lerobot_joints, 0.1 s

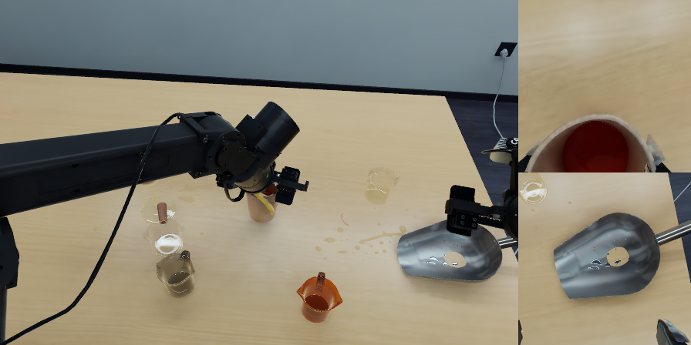R joints -10 64 66 -60 -1 0, 273 -353 195, 49 -8 -87, -18 -98 -1, 87. L joints -47 117 99 -41 -18 -26, 395 -27 113, 54 -14 -83, -24 -97 1, 64. Camera -30 -55 605, 68 6 -74, 9 -100 0
{"right_j1.pos": -10.5, "right_j2.pos": 64.2, "right_j3.pos": 66.0, "right_j4.pos": -60.4, "right_j5.pos": -0.5, "right_j6.pos": -0.3, "right_grip.pos": 99, "left_j1.pos": -47.2, "left_j2.pos": 116.8, "left_j3.pos": 98.9, "left_j4.pos": -40.8, "left_j5.pos": -18.5, "left_j6.pos": -26.4, "left_grip.pos": 73}

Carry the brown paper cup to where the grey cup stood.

{"right_j1.pos": -10.5, "right_j2.pos": 64.2, "right_j3.pos": 66.0, "right_j4.pos": -60.4, "right_j5.pos": -0.5, "right_j6.pos": -0.3, "right_grip.pos": 100, "left_j1.pos": -52.2, "left_j2.pos": 116.9, "left_j3.pos": 98.9, "left_j4.pos": -43.3, "left_j5.pos": -22.2, "left_j6.pos": -32.6, "left_grip.pos": 71}
